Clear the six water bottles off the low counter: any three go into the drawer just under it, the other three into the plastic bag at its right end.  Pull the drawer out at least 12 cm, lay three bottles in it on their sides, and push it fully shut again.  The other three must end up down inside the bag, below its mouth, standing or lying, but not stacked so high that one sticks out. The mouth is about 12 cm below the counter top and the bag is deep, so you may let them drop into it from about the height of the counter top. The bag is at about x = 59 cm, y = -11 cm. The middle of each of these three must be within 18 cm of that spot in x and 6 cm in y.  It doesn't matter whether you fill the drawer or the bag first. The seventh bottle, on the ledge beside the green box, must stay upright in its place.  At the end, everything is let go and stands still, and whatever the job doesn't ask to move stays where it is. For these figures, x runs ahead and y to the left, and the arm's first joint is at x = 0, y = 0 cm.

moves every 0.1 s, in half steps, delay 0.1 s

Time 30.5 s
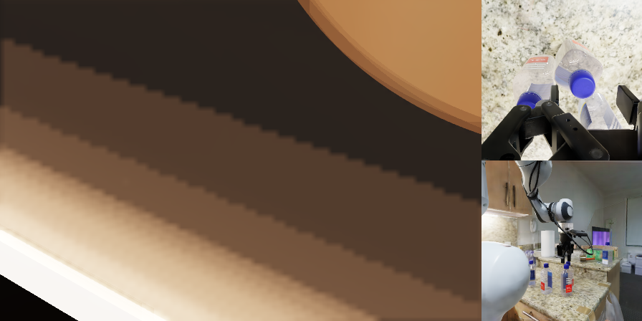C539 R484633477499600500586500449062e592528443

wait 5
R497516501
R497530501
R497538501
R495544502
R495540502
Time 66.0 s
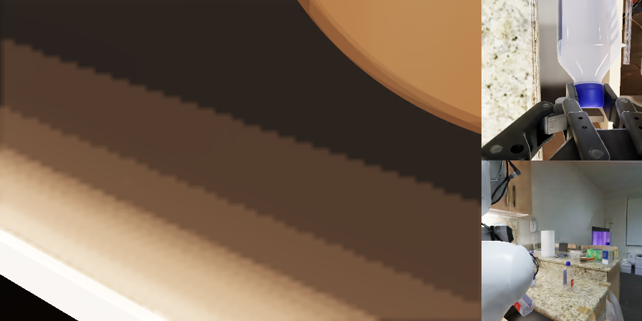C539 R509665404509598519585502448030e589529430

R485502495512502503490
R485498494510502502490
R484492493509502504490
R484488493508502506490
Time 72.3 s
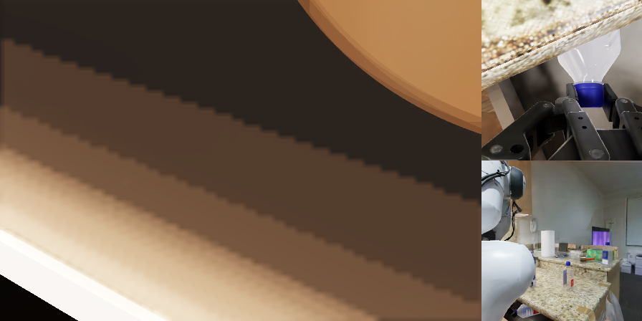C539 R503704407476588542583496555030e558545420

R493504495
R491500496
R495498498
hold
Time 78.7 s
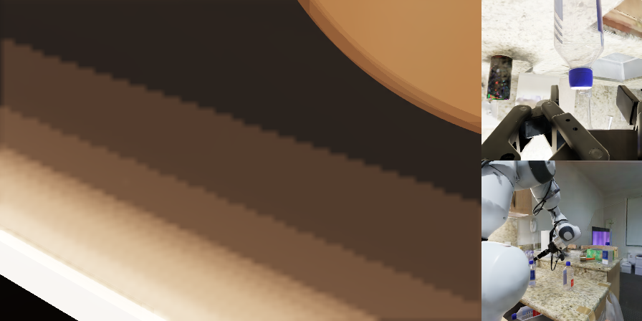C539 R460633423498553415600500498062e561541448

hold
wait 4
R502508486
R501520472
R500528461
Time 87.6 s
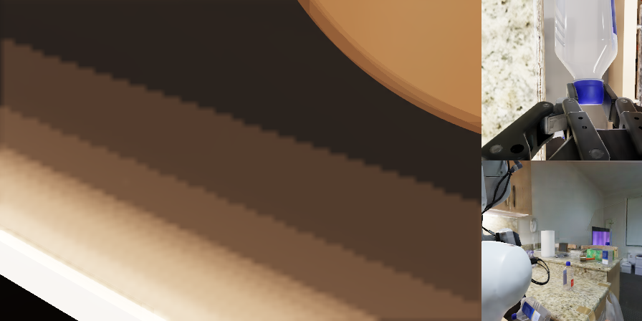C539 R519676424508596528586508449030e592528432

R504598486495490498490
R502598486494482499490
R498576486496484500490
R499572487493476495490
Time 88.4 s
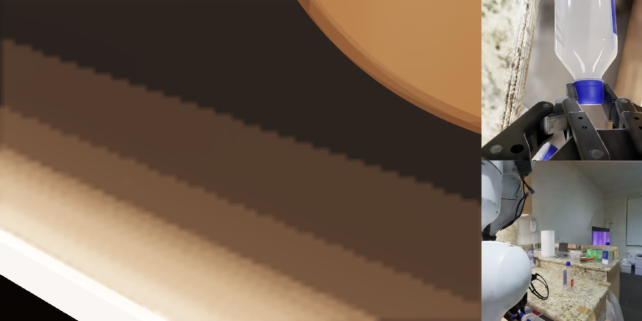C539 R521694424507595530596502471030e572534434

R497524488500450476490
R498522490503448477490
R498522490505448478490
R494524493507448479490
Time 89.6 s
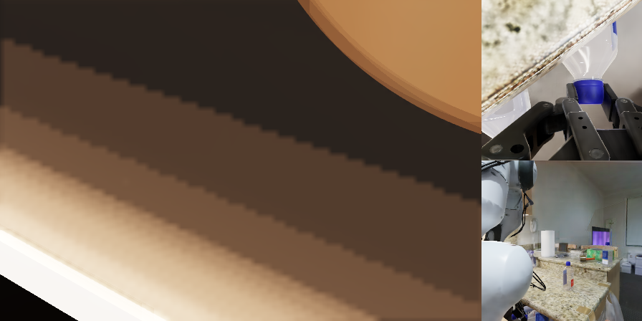C539 R515700427492589546592489537030e563540432

R500528491495472511490
R509526489495480507490
R514526489494482504490
R515526487494482504490
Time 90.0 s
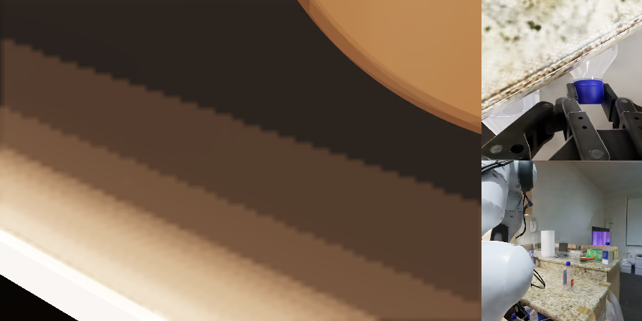C539 R512701428480587546587494549030e562540431

R517522486492486503490
R524520486492492499490
R528518486491498496490
R526516485492500494490
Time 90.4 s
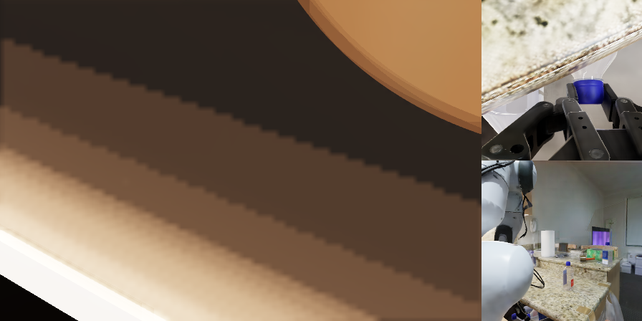C539 R511702428474586544584497555030e561541431

R526516485492500494490
R526516485492500494490
R525514489495500496490
R517510492
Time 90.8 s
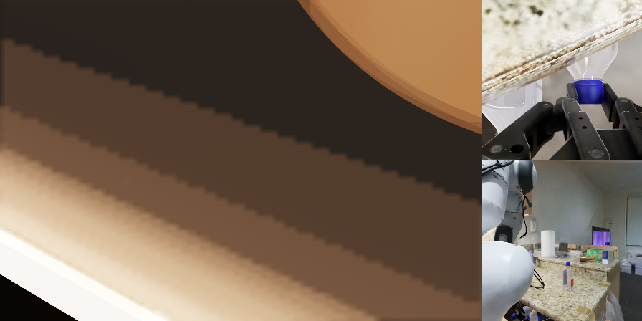C539 R513704427475587542584497555030e561541430

R509506495
hold
hold
R497498503
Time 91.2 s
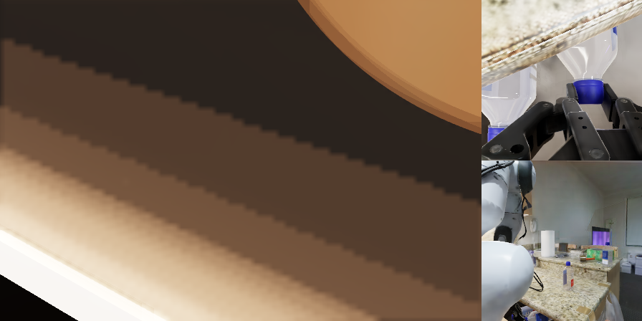C539 R514704426476588542584497555030e561541430

R497498501
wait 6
R496498498500498500514
R498498499500498500508
R498498499500500500508
hold
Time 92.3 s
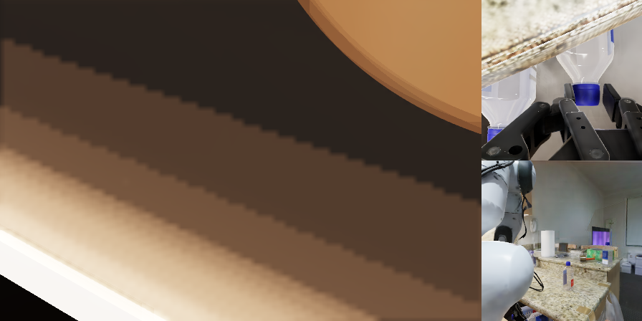C539 R514704426476588542583497555037e561542430

hold
hold
hold
hold
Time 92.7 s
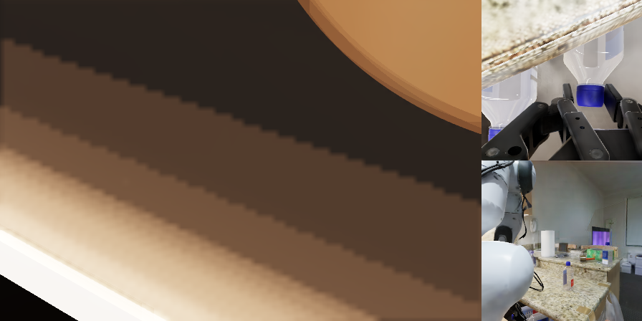C539 R514704426476588542583497555038e561541430

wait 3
R502490501
R503480499
R507454499
R512432497
R521408498496500498500
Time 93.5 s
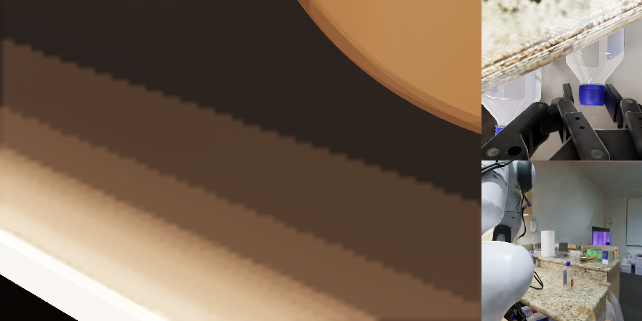C539 R513701425476588542584497554038e565539430

R527392499495500498500
R531380503483506499500
R533372504475512498500
R521374522464516497500
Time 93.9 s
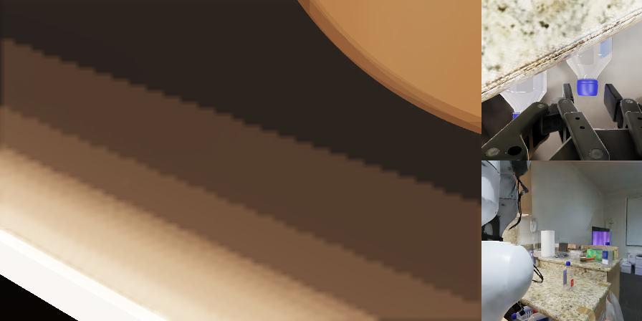C539 R514687422480591535586500551038e581532432

R509378539459518499500
R488392562456518500500
R475406576456518500500
R466420577454518500506
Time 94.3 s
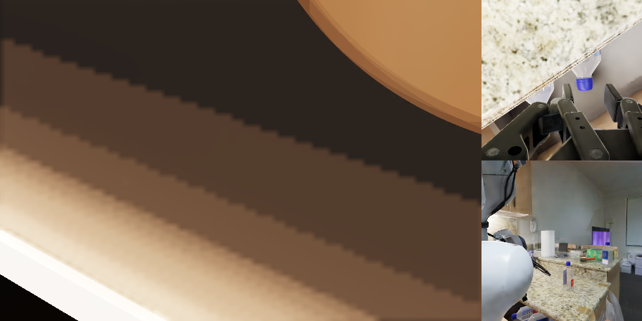C539 R511669430483597517592509539038e601527436

R462428573453518497506
R459434569452518494507
R453432567451518492500
R448430564452518490505
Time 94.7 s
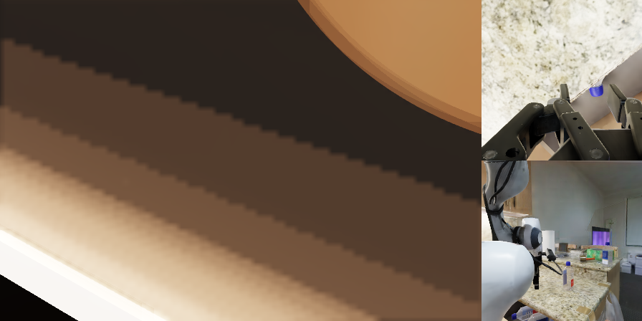C539 R503658443483598495595518524046e609527443

R444428563452518490500
R442428562450516489505
R438430562450516489500
R433434567452516490500
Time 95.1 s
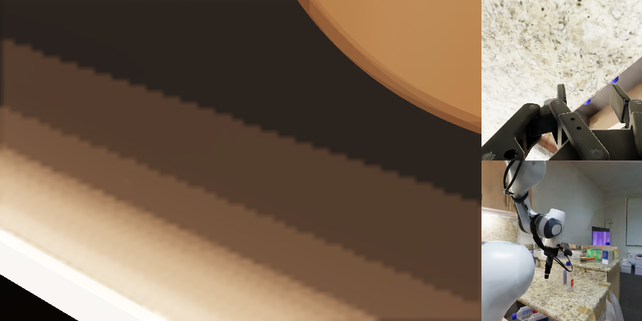C539 R497647453482595475597521510051e609527448

R430438570453516488500
R427440571453516488505
R424442574455516489505
R420446578455516489507
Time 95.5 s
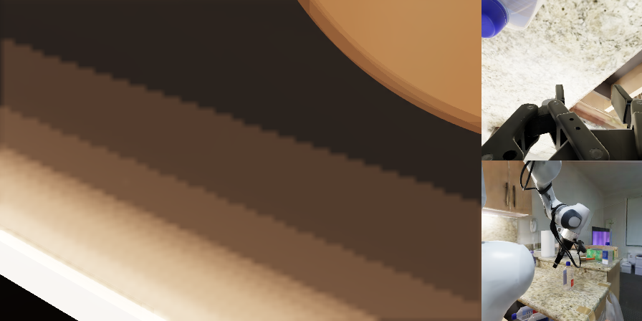C539 R487633464478584450598519490057e598528449

R419450585455516489500
R421462585457514488505
R426476583461512489500
R441494566472506490500
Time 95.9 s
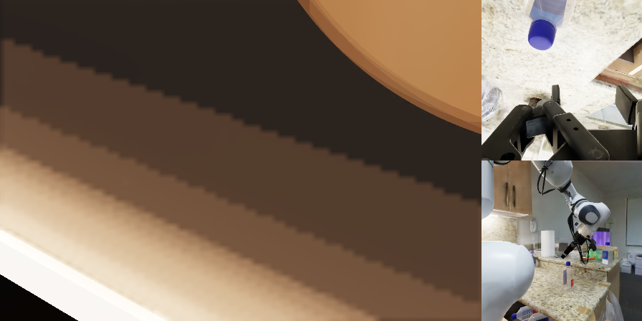C539 R477623476473570434596513474062e582532449

R451522551474506491500
R461540535475504491500
R467546525475504493500
R473546521477502492500
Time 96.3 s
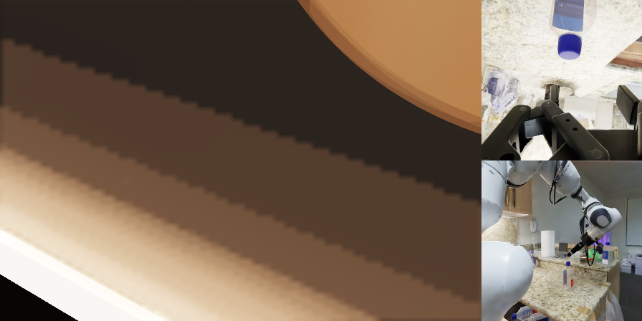C539 R472625483470562427594507467062e568538451

R480536515483500495500
R484530511486498496500
R487524505488498497500
R488520503490498498500
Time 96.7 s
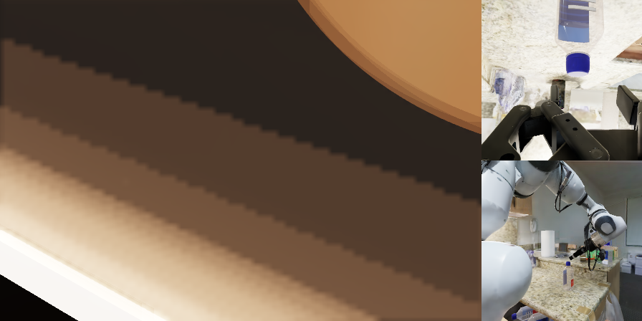C539 R470629485469557424593503464062e562542454

R489520504490498498500
R492522503490498498500
R492524503488498497500
R493520501490498498500
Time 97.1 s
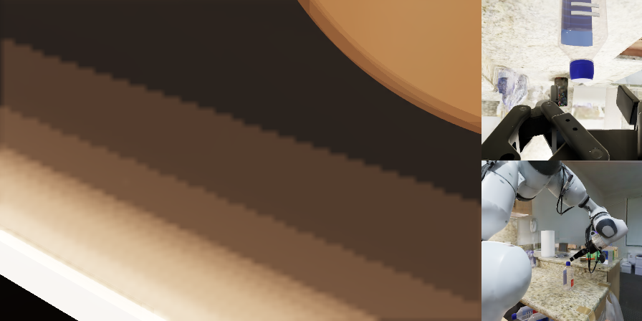C539 R469631486468555423593502462062e560544455

R493516501492496499500
R494510499496494500500
R495506498496494498500
R496504498496494498500
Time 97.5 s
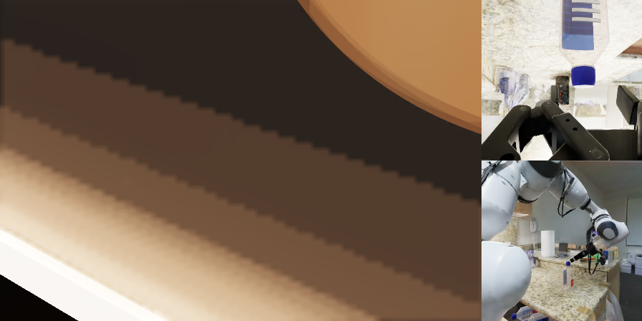C539 R469633487467554422592501462062e558545456

R497504497496494498500
R498506499
R497508501
R497506501
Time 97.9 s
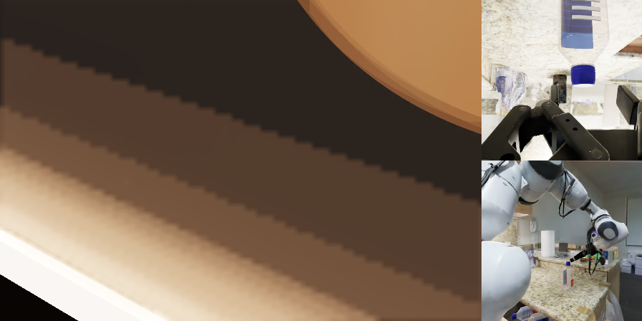C539 R469633486469553421593500464062e557546457

hold
hold
R500496500
R501494498
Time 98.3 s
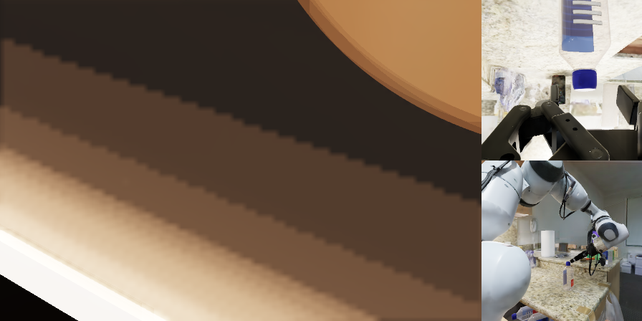C539 R468634486470553421594500465062e556547457

R503496499
R503496499
R503496499
R498506484
R493518471
R490524463
R488532458
R490534463
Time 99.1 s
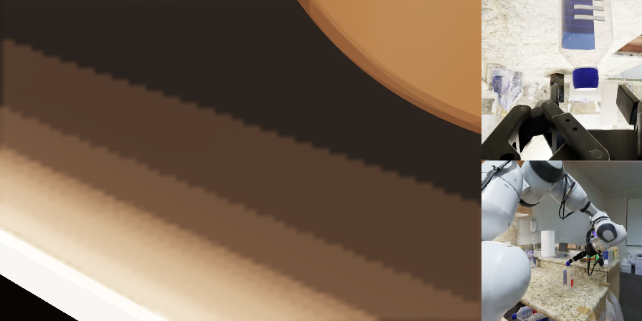C539 R467635483471552419594499466062e556547456

R490534467
R493528475504506502500
R495524482504506502500
R497520488504506500500
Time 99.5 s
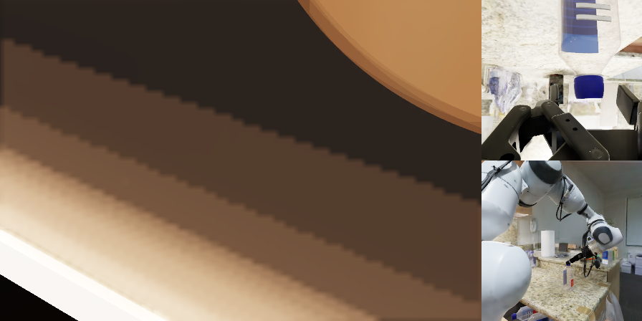C539 R465638479471551419594500466062e555548455

R500516491
R499512493504504500460
R501510494504504500460
R501510494504504500460
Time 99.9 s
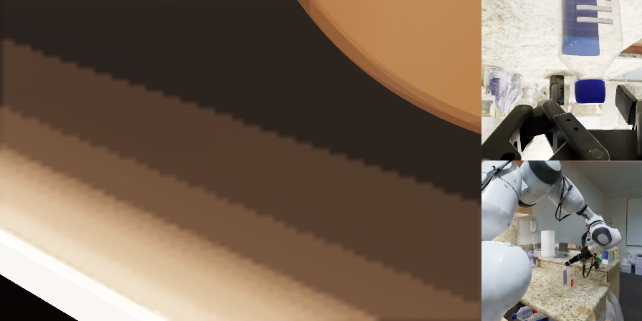C539 R465639479471552419594499466051e555548455

R501510494504504500460
R501508492502504501460
R502502495502502501467
R503502497500502500469
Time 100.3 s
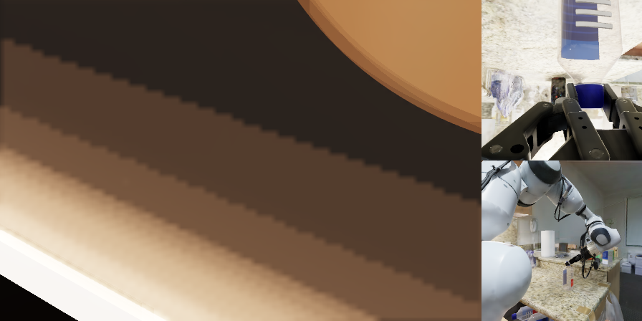C539 R465640478470553421593500464030e555547454

R504502500500500500469
R504502502500500500469
R502500501
hold
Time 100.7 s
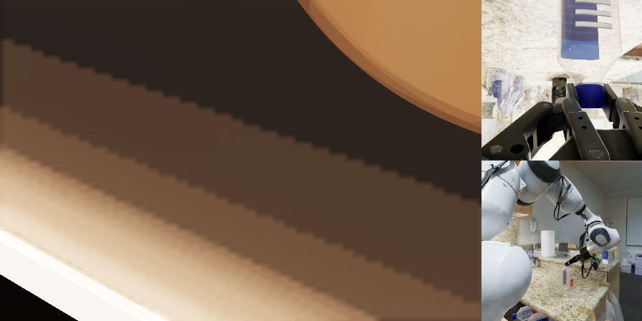C539 R465640478469553421593500464030e556546454

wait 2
R499490502
R499478502
R510460491505500498490
R522442484509502495490
R546446465520504489490
R565454448526506485490
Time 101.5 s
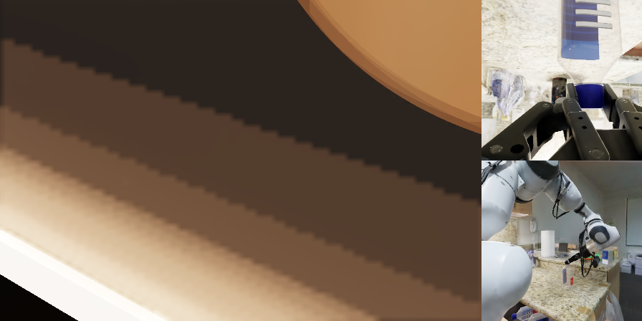C539 R466637477469555423593501464030e560544452

R573464438529506484490
R582470429529506484490
R588474429529508484490
R589474432528508486490
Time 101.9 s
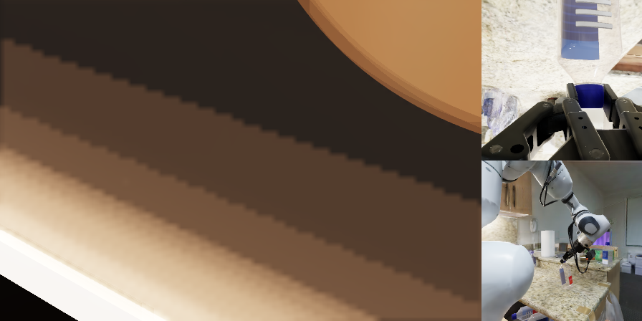C539 R476634469474572435593500462030e578533448

R589474432528508486490
R587472431530510487490
R584472434530510487490
R581480435532510488490
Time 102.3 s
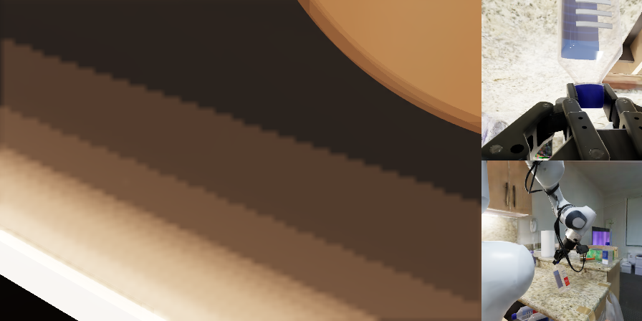C539 R488633459479583449591498460030e599528448

R582488438533510488490
R575496450532510488490
R573510458533512488490
R571524463536512487490
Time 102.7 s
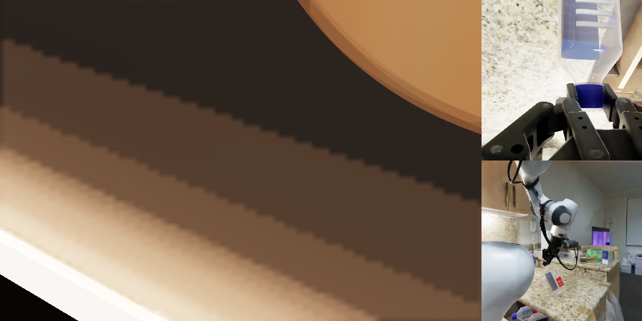C539 R498634448484591463591499458030e616528448

R563530471534512487490
R560540472536512487490
R557546475537512486490
R554550478536512487490
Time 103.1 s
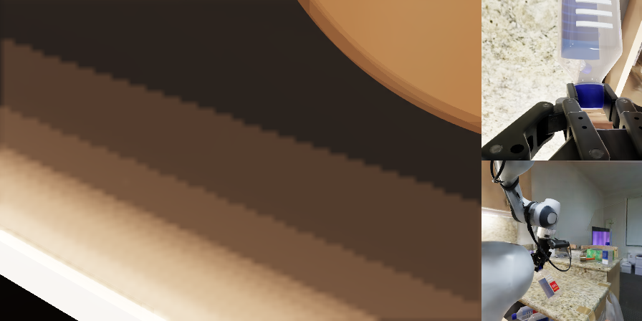C539 R507639442489597477590500456030e622528445

R552552477537512486490
R552554477539512486490
R548552480538512488490
R542554484538512488490
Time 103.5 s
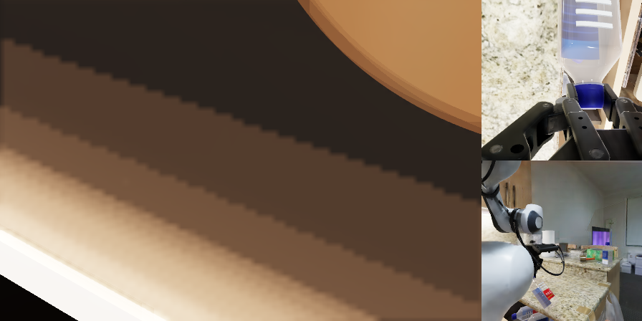C539 R517650434497600497588501453030e623528440

R533554488533512488490
R522550494531512490490
R512544497526510490490
R503532503521510492490
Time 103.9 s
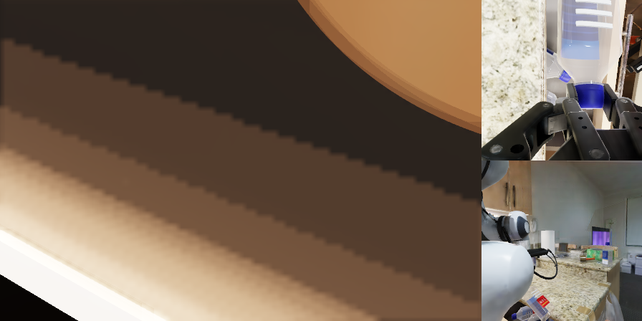C539 R524657430502599511587504451030e621528437

R492528508516508494490
R486526511515508496490
R483524514513508495490
R482522512513508495490
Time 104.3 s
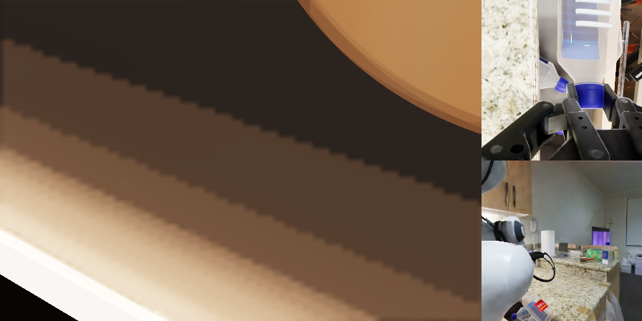C539 R526662430505598517587504450030e617527435

R480520511513506495490
R478518510513506495490
R477518507512506497490
R475512507511506496490
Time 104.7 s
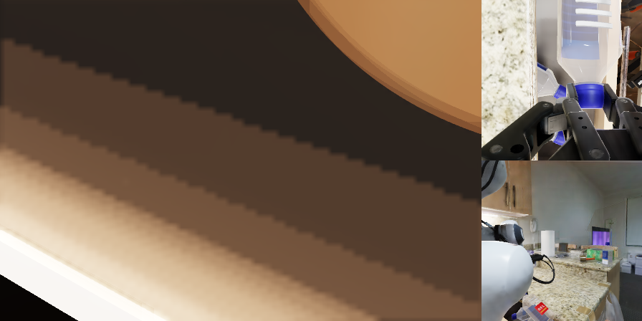C539 R527665430507597521586505450030e613527434

R475506507508506497490
R473502508505506498490
R474498508504506500490
R476496509504506500490
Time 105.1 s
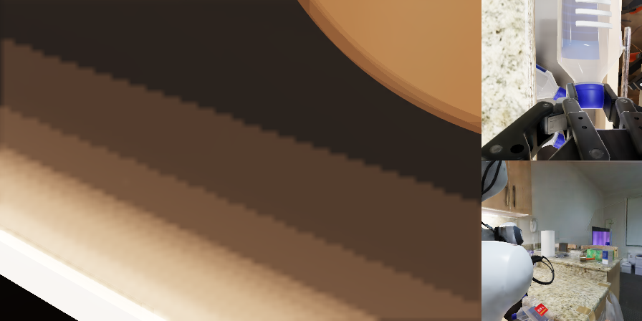C539 R526666430508597522586505450030e610527434

R476496509504506500490
R480498506504504500490
R487500505
R497500503
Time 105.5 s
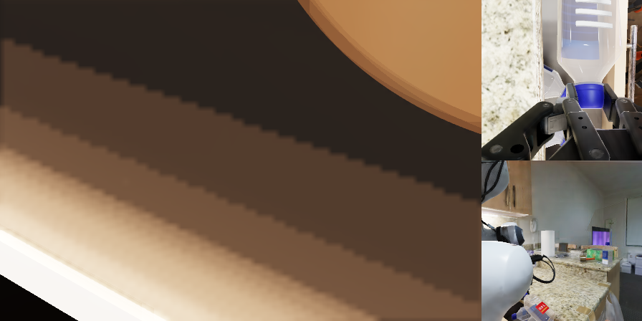C539 R523666431507597524585506448030e608527433

hold
R505498502
R505496502
R504496502
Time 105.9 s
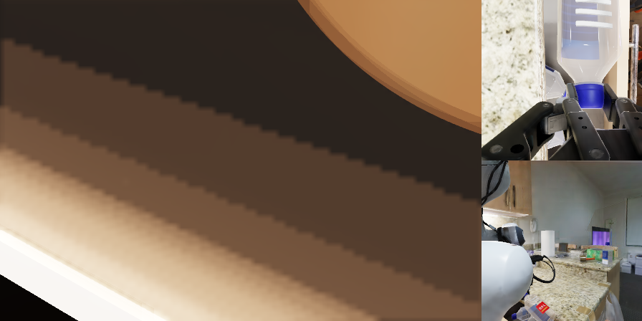C539 R523667431508597524585506448030e606527433

R504496502
R502496501
R502496501
R502496501
R502496501
R502506501
R503518499
R503548499
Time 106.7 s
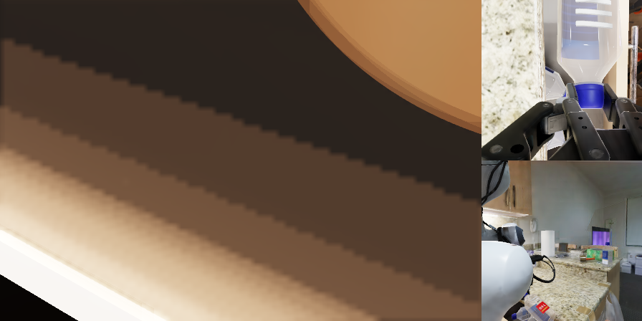C539 R523666431509597525585506448030e605527433

R503580497
R504576495
R505594493496498498490
R501602492
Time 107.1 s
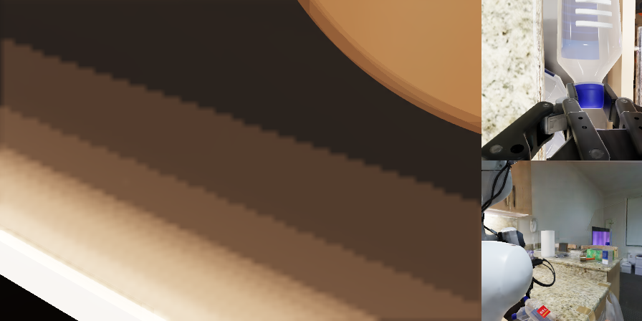C539 R524674432508596527585507449030e599527433

R501588492
R505598489495488498490
R506598487495480498490
R504582486494482499490
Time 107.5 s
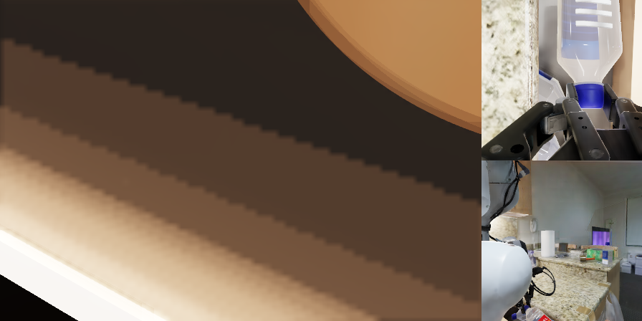C539 R524683433507596528588507452030e589529434

R506576487493474495490
R504568491493466490490
R502554495494458484490
R505542498494456478490
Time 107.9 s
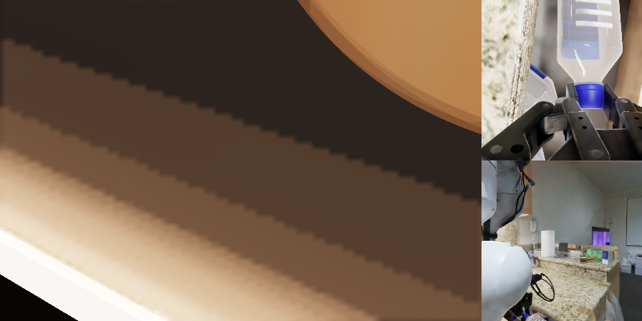C539 R526692433506595530594505466030e579531435

R504534500495452476490
R506528507498450475490
R508526512502448477490
R509526515504448476490
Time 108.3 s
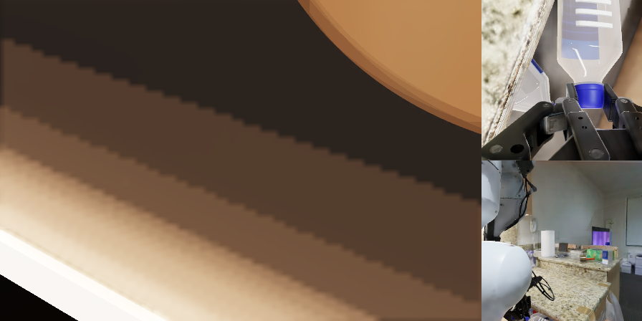C539 R526695434508594533599494491030e574533435

R509524510504462482490
R508524508502468486490
R506524507503470488490
R507524510503468488490
